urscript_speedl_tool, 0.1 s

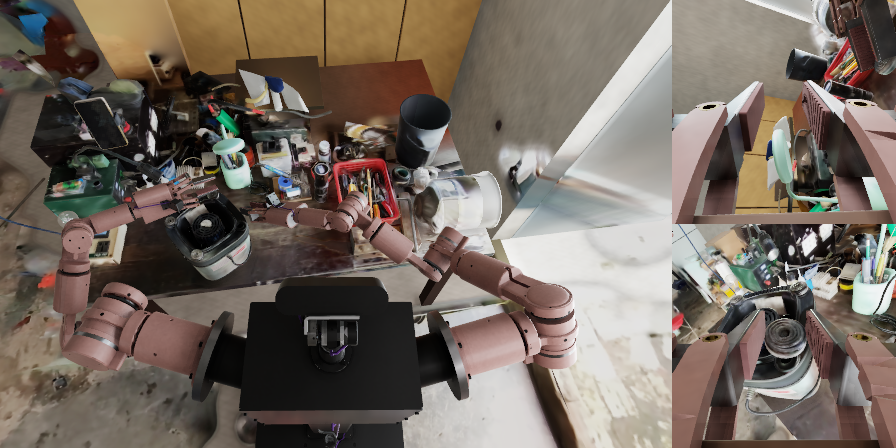R -238 980 629, -81 44 40, 56 34 75, 32. L -324 872 638, 83 14 53, 3 96 -29, 30. Camera 1294, 1 86 51, 100 -2 0

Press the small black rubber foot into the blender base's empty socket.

speedl(in_tool([0.006, -0.079, 0.091, -0.09, -0.07, -1.03]), a=5) # right
rq_move(255) # right
speedl(in_tool([-0.001, 0.006, 0.000, 0.00, 0.00, 0.00]), a=5) # left
rq_move(160) # left
